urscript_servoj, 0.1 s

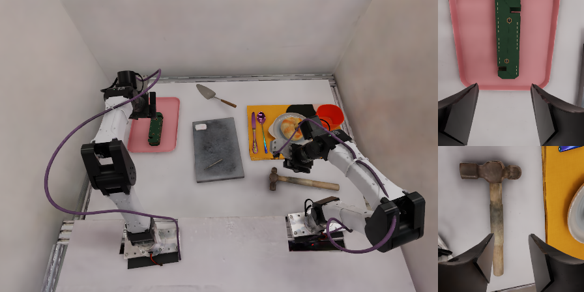R joints 12 63 46 -58 -16 -63, 198 -251 128, 20 30 -93, 96 -24 12, 43. L joints -1 110 97 -46 2 4, 462 305 171, 52 -4 -86, -8 -100 -1, 66. Camera -148 63 954, 49 -4 -87, -11 -99 -2
servoj([0.2024, 1.1049, 0.8115, -1.0105, -0.2716, -1.1052]) # right
rq_move(136) # right
servoj([-0.0107, 1.9193, 1.6991, -0.7948, 0.0373, 0.0763]) # left
rq_move(72) # left

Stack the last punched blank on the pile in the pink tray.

halt
